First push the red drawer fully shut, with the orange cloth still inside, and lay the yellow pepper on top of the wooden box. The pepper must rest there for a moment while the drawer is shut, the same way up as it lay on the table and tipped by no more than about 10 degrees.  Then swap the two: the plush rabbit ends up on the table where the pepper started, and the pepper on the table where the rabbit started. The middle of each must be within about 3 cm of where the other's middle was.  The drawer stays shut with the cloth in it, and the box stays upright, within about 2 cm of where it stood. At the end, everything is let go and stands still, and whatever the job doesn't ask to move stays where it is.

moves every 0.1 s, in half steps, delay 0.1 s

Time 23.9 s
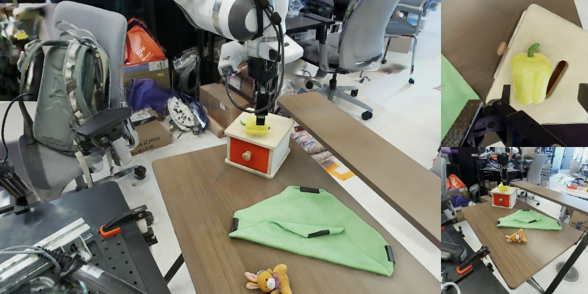C536 R523606429502600502506498600076e438499351

R483492371494494504500
R481504399494494502500
R483510403496494500500
R483510403496494500500
R485510393496492500500
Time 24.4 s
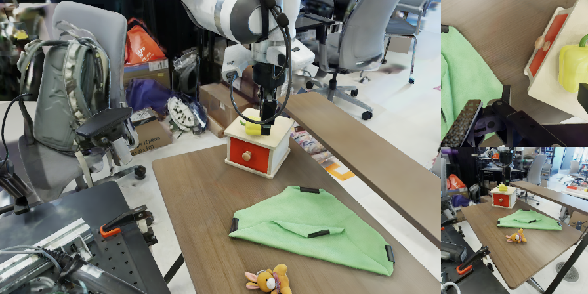C536 R524603412500600501505499600076e437490344

R487502411496494498500
R489500409498494498500
R487500405498494498500
R487504393498492498500
R488500413498494500500
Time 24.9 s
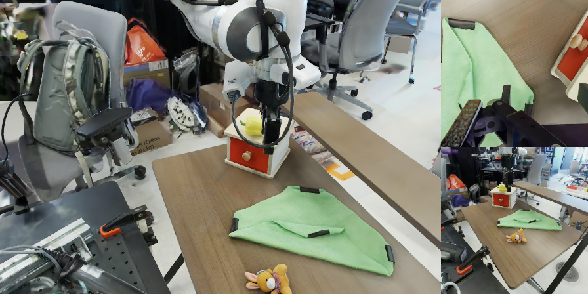C536 R524607398500600501504499600076e436486339

R489502409498494500500
R489502407498494498500
R489506397498494498500
R486500417498494498500
R486500415498494500500
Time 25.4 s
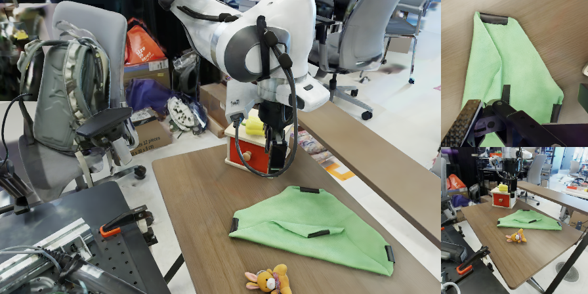C536 R525610383500600501503499600076e437482334

R487500411498494500500
R489504401498494498500
R490500419500494498500
R488500417500494498500
R488500413500494500500
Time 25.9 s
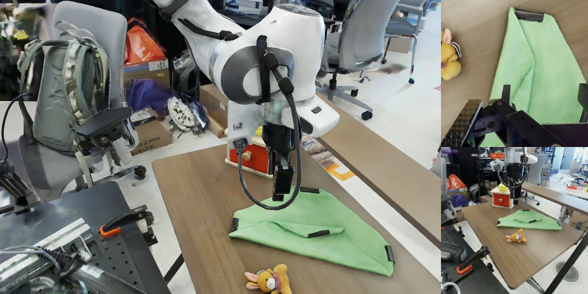C536 R526614369500600500501500600076e437480330

R489504403500494500500
R488498423
R488500421
R488500419502494500500
R489504411502494500500
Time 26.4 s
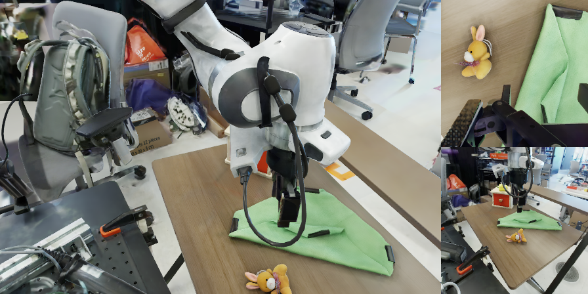C536 R526617355500600499500501600076e438479326

R488500427
R490498431
R487496441
R489496445502496498500
R489494449
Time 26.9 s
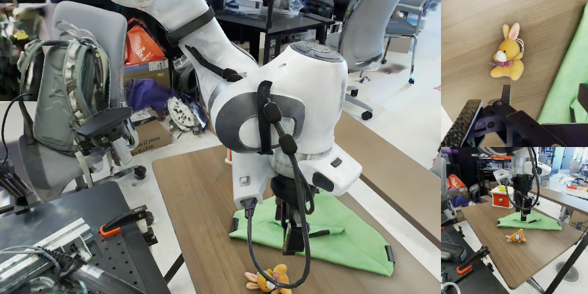C536 R527620343499600499498501600076e440478322

R488494455
R488490465
R487490471
R487488473
R489488473502496500500
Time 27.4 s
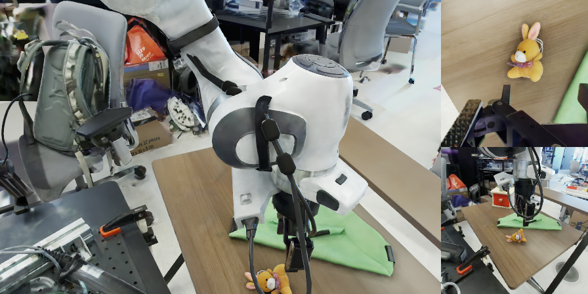C536 R527621336500600499498501600076e441478320

R489488473
R489488473
R489488477
R489488481
R489486487
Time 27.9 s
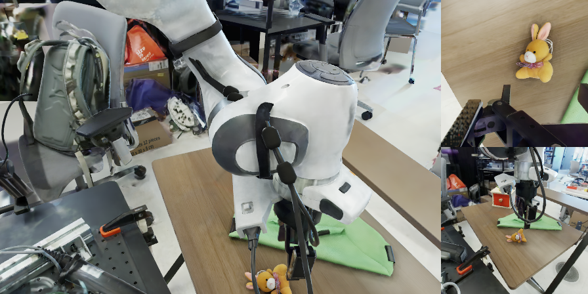C536 R527622333499600499497501600076e441478319

R488486491
R488486491
R488486491
R490486493
R492488496
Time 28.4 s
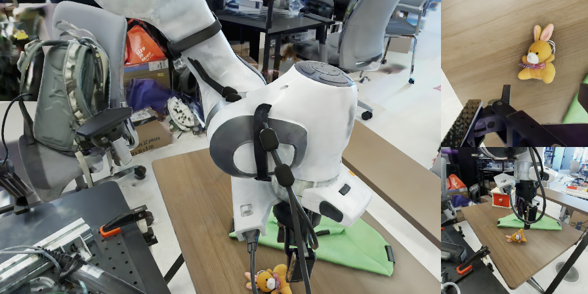C536 R526621332500600499496501600076e441477319

R496492498
R498498500
hold
R502504502
R502504502
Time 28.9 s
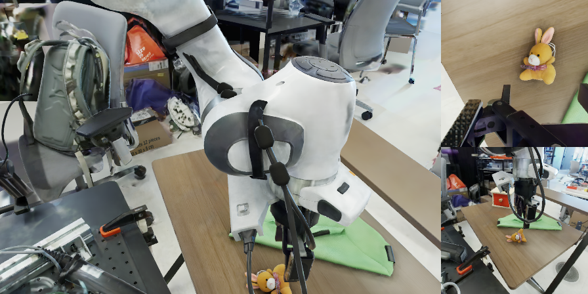C536 R525619331500600500496500600076e439476317

R502504502
R502504502
R504504500
R504504500
R504504498
R504504498
R504504500
R504504500
R504502502
hold
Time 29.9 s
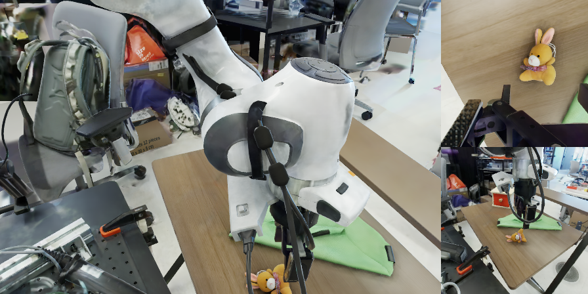C536 R525620331500600500496500600076e439476318

R504500502
hold
hold
hold
hold
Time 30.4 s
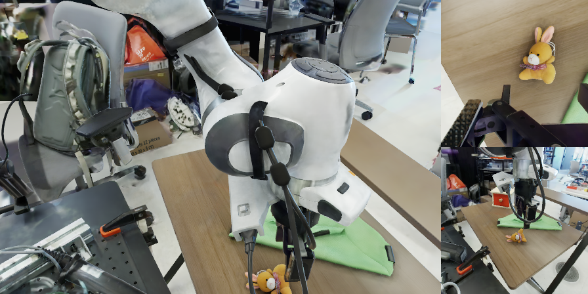C536 R526620332500600500496500600076e440477318

hold
R486512505500504500500
R475526513500508500500
R473542513500508500500
R475552511
R484562505
R490568503
R494566502
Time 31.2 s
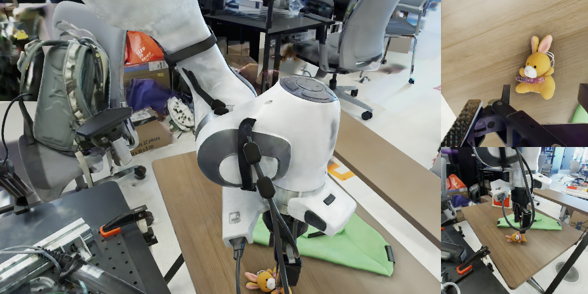C536 R523628333500600499499501600076e442480321

R496564500
R500554500
R504544502
R506528502
R506514504
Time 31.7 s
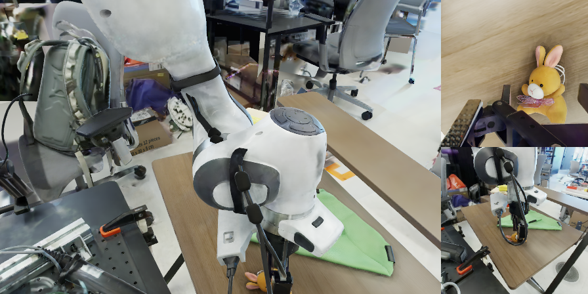C536 R522638333500600498501502600076e448485324

R504504504
R502500504
R500500504504496500460
R500500502504498500460
R500498500502498500460
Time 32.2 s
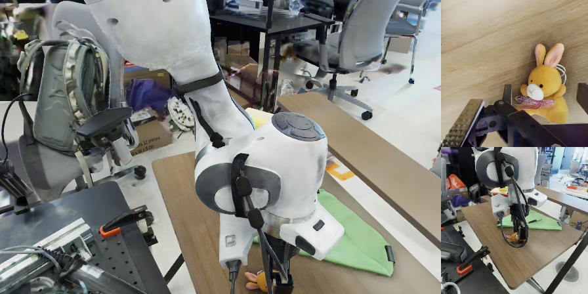C536 R522640333500600499500501600069e449486324

R498498500502498500460
R498498502500500500460
R498498502500500500460
R498496502500500500463
R498496500500500500468
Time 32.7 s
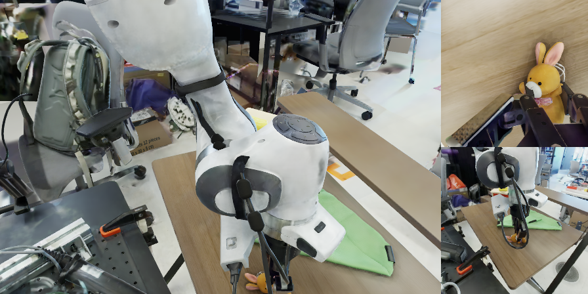C536 R523640333500600500499500600031e449486323

R498496500500500500470
R498498500500500500470
R498498500500500500470
R496498500
R496498500
R496498500
R496498500
R496478500
R494456500
R488428507
R480406509
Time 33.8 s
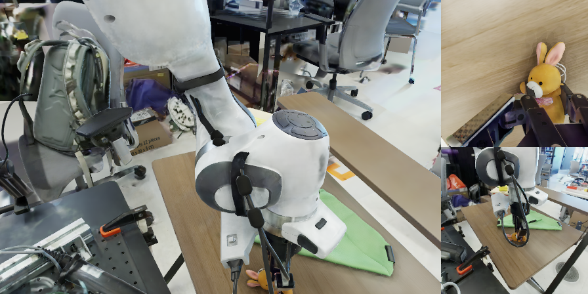C536 R523637334501600501499499600030e448485322

R474410509
R472422507496502504490
R474452499496502506490
R480476493496504506490
R487492487494504506490
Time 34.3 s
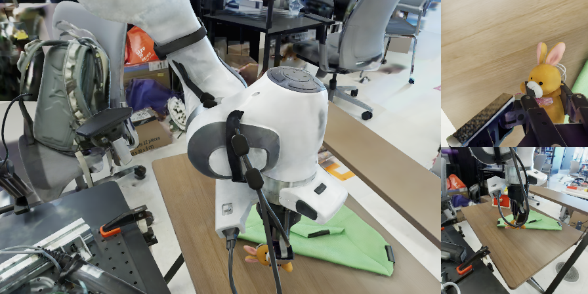C536 R521624337502600503498498600030e440477320

R491500486494504504490
R493500488494502504490
R495498490494502504490
R496498494496502504490
R498496496
